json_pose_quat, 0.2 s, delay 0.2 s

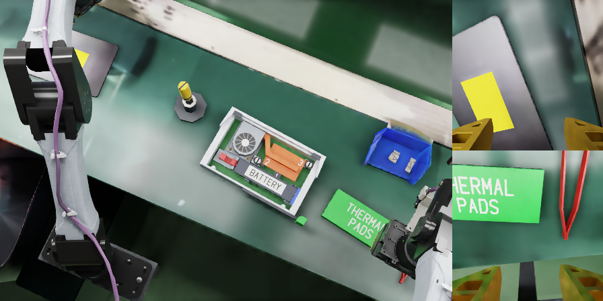R 218 -257 103, 0 0 -100, -10 -99 0, 40. L 415 472 81, -7 28 -96, 94 -30 -16, 50. Camera 57 -7 1064, 22 9 -97, 39 -92 0
{"right": {"position": [0.218, -0.257, 0.103], "rotation": [0.000, -0.999, 0.052, 0.001], "gripper": 0.040}, "left": {"position": [0.415, 0.472, 0.081], "rotation": [0.135, -0.806, -0.574, -0.053], "gripper": 0.050}}

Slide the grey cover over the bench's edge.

{"left": {"position": [0.399, 0.479, 0.061], "rotation": [0.160, -0.688, -0.708, -0.009]}}
